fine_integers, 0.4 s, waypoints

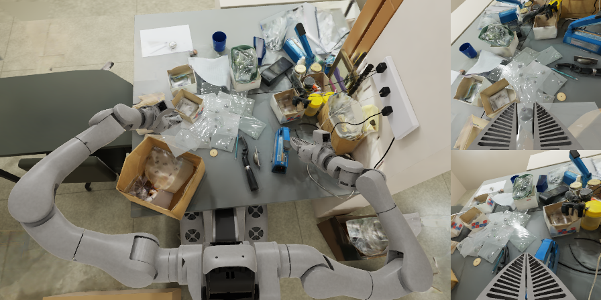R 477 -293 263, 67 31 -67, 19 -95 -25, 0. L 570 188 309, 43 -41 -80, -86 -46 -23, 27. Camera -12 19 1357, 38 -2 -92, -3 -100 1
47673,-29267,26329,-26157,-1114,-10746,0,56978,18797,30850,24170,-15585,9386,2684

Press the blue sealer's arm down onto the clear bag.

47659,-29179,26246,-26132,-1120,-10705,0,49784,25557,32478,24216,-14995,7432,0
